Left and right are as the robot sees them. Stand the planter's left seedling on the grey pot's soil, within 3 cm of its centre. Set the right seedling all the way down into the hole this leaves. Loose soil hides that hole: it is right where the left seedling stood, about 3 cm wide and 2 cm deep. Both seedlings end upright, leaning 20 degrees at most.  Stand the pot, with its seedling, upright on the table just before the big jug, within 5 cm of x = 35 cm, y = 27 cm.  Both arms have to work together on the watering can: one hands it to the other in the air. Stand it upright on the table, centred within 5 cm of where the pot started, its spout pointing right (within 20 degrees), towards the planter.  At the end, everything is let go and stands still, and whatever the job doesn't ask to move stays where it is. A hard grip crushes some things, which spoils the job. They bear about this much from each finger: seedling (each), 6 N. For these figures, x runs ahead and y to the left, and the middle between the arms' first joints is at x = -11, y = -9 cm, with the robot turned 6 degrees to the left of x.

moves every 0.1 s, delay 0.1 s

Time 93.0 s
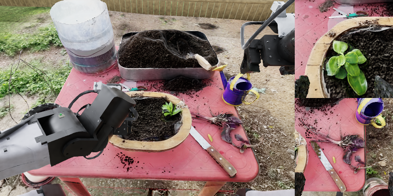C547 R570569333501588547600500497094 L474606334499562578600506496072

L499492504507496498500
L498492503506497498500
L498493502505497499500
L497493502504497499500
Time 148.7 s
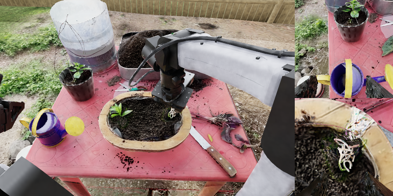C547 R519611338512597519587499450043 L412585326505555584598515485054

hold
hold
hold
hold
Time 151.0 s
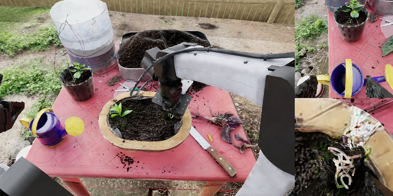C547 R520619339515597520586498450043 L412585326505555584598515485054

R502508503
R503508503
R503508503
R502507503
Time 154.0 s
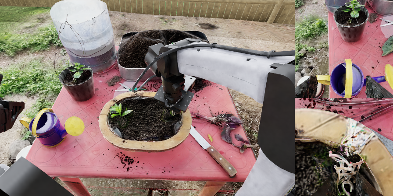C547 R522617341515597520585498447023 L412585326505555584598515485054

R503490510503517509500
R500491510503516509500
R499491510504515509500
R499491511504515509500
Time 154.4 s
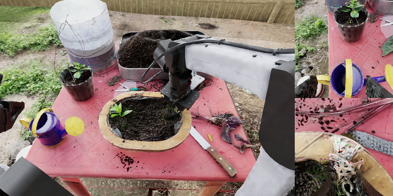C547 R526617343513597518575502434023 L412585326505555584598515485054

R498491511504513508500
R496493511505512508500
R495496511505510507500
R495498512505510507500
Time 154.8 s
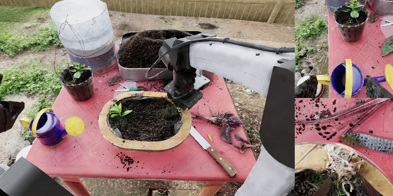C547 R528617344512598517568505426023 L412585326505555584598515485054

R495498512505508507500
R494498510504506506500
R494498508504504505500
R493498506503503504500
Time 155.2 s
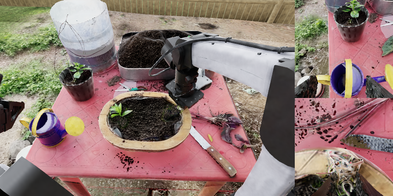C547 R528617346510598518563507423023 L412585326505555584598515485054

R494498506503503504500
R494498506503503504500
R495498505502502503500
R496499503502502502500
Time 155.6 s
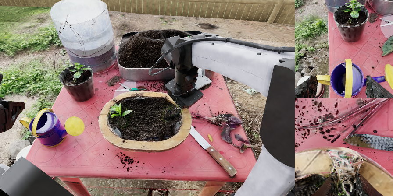C547 R527617346509598519562510422023 L412585326505555584598515485054

R498499502
R499499501
R499499500
hold
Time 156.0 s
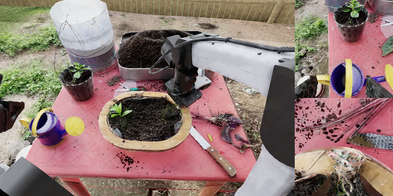C547 R526617347507598520560512421023 L412585326505555584598515485054

hold
R501502500
R502504501
R502506501
R502507501
R502507501
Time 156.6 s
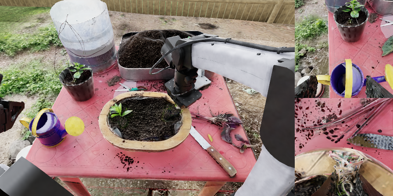C547 R526617348507598520560512421023 L412585326505555584598515485054

R502508500
R502507500
R500500500500500500500
R500500500500500500507
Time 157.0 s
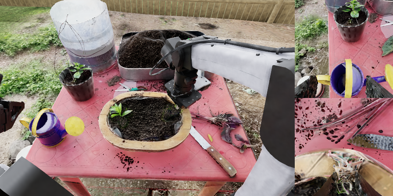C547 R526618348507598521560512421022 L412585326505555584598515485054

hold
hold
R502500500500500500490
R503500500
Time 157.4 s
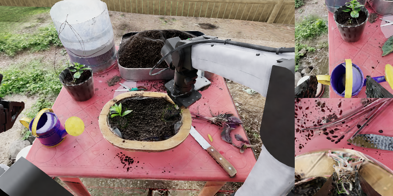C547 R526618348507598521560512421021 L412585326505555584598515485054

R503500500
R503500500
R502500500500500500520
R503500500500500500520
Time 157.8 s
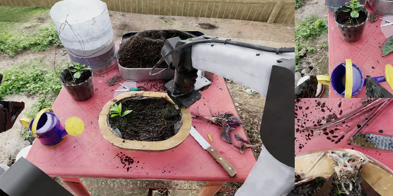C547 R526618348507597521560513421024 L412585326505555584598515485054

R503501499500500499514
R506502495498500498500
R506502495498500498500
R506502495498500498500
R505493493498500498500
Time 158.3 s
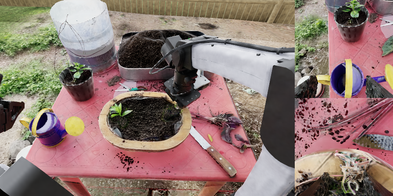C547 R525617349505597523560516421040 L412585326505555584598515485054

R505483491498500498500
R507472487498499497500
R508461486499498496500
R518453485502493492500
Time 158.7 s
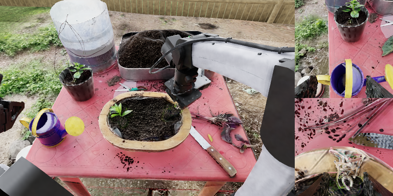C547 R526616348506598521560513421040 L412585326505555584598515485054

R529450482504488487500
R538450479505484482500
R544452480506482480500
R546453482506481478500
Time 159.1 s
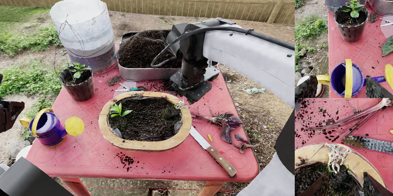C547 R532604343511596524568510427040 L412585326505555584598515485054

R546454482505481477500
R534466486503486481500
R523476491502490487500
R514484496502494491500
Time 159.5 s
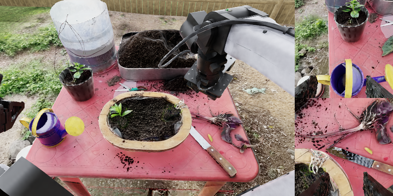C547 R542595339521593530578502438040 L412585326505555584598515485054

R510486498502496493500
R509486498503497494500
R508486498503498495500
R506487499503499497500
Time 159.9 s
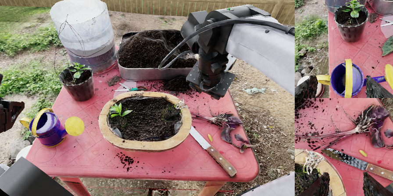C547 R544595338524592531580498441040 L412585326505555584598515485054

R504490499503499498500
R502495500
hold
hold
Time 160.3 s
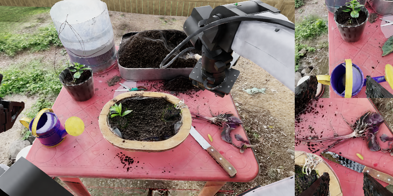C547 R546591338526590534581498441040 L412585326505555584598515485054

R499502500
R499502500
R499502500
R499502500
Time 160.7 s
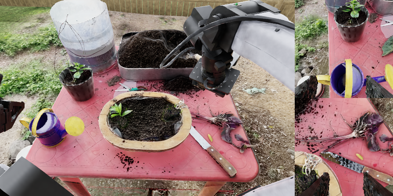C547 R546591338527590534581498441040 L412585326505555584598515485054

R499502500
R499502500
R499502500
R499502500
